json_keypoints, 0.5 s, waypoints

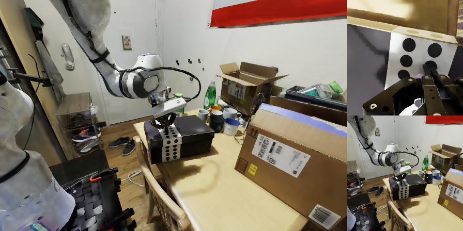R 470 71 158, 18 -6 -98, -97 14 -19, 0. Camera 181 -390 539, 51 72 -48, 82 -57 3
{"arm": {"points": [447.6, 79.2, 275.9, 479.4, 70.0, 160.1, 459.8, 72.9, 156.3]}}

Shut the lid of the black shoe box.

{"arm": {"points": [450.3, 80.7, 252.1, 483.7, 72.6, 136.7, 464.3, 75.4, 132.6]}}
